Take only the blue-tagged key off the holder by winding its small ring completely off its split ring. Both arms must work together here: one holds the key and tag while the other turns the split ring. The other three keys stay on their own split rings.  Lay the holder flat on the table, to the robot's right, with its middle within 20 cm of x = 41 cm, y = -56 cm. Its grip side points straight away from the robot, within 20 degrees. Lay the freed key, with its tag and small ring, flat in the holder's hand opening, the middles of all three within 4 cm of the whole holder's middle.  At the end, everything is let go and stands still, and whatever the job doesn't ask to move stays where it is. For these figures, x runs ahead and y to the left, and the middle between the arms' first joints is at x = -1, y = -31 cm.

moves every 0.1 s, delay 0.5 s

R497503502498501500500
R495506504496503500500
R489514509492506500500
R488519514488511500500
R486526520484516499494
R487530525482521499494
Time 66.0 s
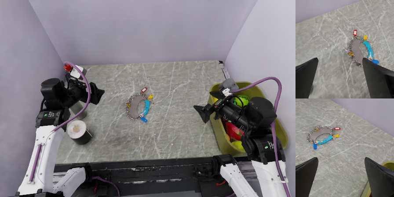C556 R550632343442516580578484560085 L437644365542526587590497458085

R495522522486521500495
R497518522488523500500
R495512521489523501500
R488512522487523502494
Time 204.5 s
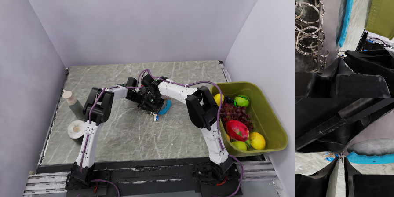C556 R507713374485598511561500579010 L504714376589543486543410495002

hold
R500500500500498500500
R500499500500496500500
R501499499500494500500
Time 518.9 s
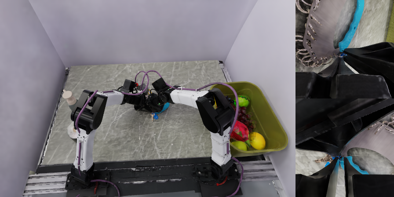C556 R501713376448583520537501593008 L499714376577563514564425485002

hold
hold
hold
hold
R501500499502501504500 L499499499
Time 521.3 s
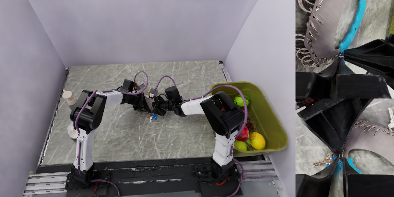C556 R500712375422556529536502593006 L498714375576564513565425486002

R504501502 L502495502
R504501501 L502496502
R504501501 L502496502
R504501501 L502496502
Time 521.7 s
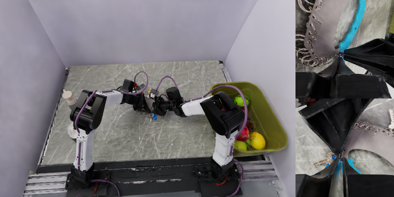C556 R500712375421554528535502594006 L498714375576564513565425487002

R503502501 L502497502
R502502500 L502498502
R501503499 L502499501
R501503499 L501499501
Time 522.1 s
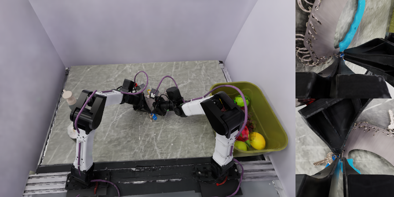C556 R501712375421554529535502594006 L498714375576564513565425486002

R501503499
R501503499
R501503499
R501503499
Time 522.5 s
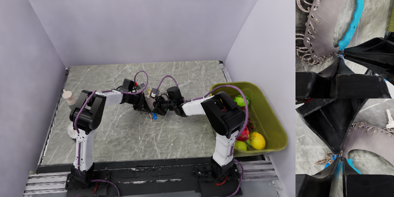C556 R501711376421554530536502593005 L498713375576563514565425485002

R501503499
R501503499
R501503499
R501503498 L501501500
R501504498
R501504498 L501502500
R501505498 L501503499
R501505498 L501504499
R501506498 L500505499
R501506498 L500506500
R501506498 L500506500
R501506498 L501506499
R501506498 L501506499
R501506498 L501506499
R501507497 L500506500
R500507497 L500506499
R500507497 L500507499
R500507496 L500506498
R500507496 L499506498
R499507495 L499506497
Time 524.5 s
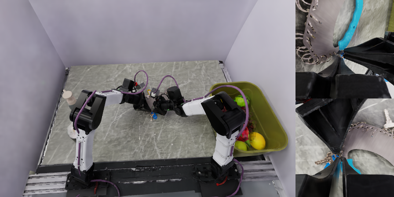C556 R501711376421554531537501593005 L498713376577563514564425485002

R499507495 L498506497
R499506495 L499506496
R499506495 L498505496
R499505495 L498504497
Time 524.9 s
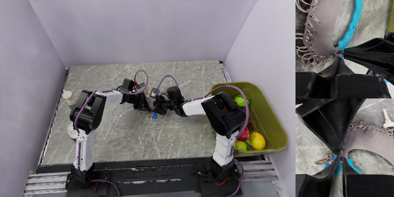C556 R502711377422554532538500593005 L498713376577562515564425484002

R498504496 L498504497
R499504496 L498503498
R499503497 L499502498
R499503497 L498502498
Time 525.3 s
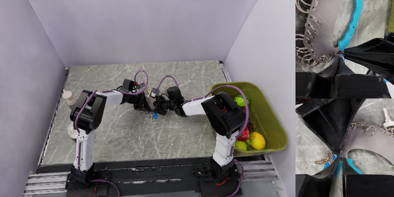C556 R502712377422554532538500593005 L499713376577562515563424484002

R499503497 L499502498
R499503497 L499502498
R499503497 L499501498
R499503497 L498502499
R499503498 L498501499
R499503498 L499501499
R499503498 L499501499
R499502498
R499502498499500500514
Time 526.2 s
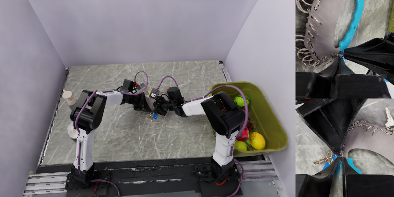C556 R502712376422554531537500593005 L498714376577562514564425484002

R499502498
R500500498
R499497499500500501495 L501498504
R499494499500500502495 L502498504
R499491499501500504495 L502498504
R499489501502501505495 L502498504
R499486501503501507495 L501498504
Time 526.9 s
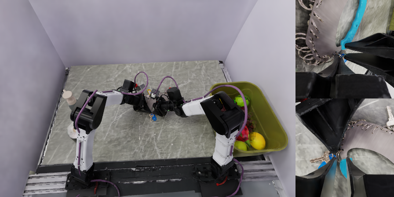C556 R502713376422555530537501593018 L498715374576564512565425487002

R499484502503501508500 L501498504
R499482504504501509500 L501498504
R498481504503501508495 L502498504
R497480505503501508495 L501498504
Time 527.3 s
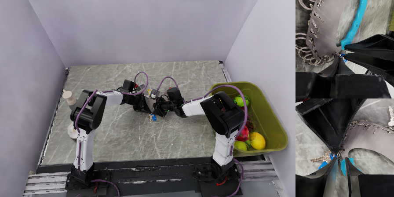C556 R501713375421553530535501593012 L498715374576564512565425487002

R496481506503501506495 L500498503
R496481505503501506495 L500499502
R496482506503501505495
R496482505503501505495
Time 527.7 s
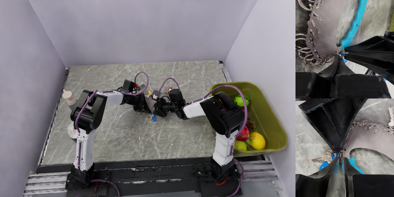C556 R502713374419549530536501593008 L498715374576563512564425486002

R496482505502501505508
R496482505503501505500
R496483505503500504500
R496483505504500504500
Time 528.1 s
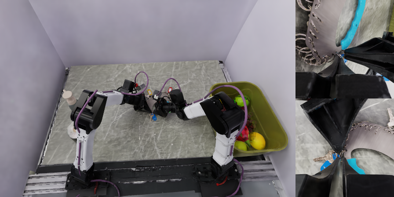C556 R502713374418548531536501593005 L498715375577563513564425485002

R496484505504499503500
R495485504504499503500
R495486504505498502500 L498502500
R494487505505498503500 L497502500
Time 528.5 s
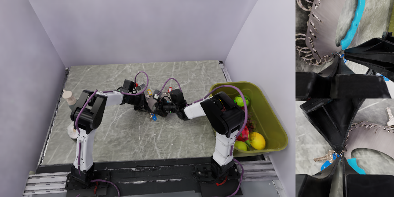C556 R502712375418548532538503593005 L499714375577562513564424485002

R494488505505498503500 L497502500
R494488505505498503500 L497503501
R494488505505498502500 L497503501
R494489505505498502500 L497503500
